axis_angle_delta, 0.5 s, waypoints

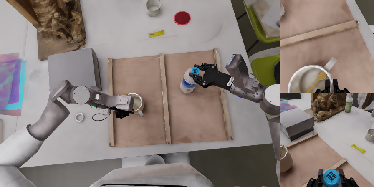R 385 -200 232, 59 72 -37, 77 -63 0, 29. L 286 64 107, -19 -58 -79, -95 31 0, 6. Camera 157 -32 851, 26 7 -96, -10 -99 -9

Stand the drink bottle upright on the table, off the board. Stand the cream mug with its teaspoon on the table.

right position: 4.6 -3.9 2.2; rotation: -0.05 -0.08 -1.00 3.7; gripper: 1.6
left position: 0.0 7.4 3.6; rotation: -0.07 0.00 1.00 7.8; gripper: 0.0
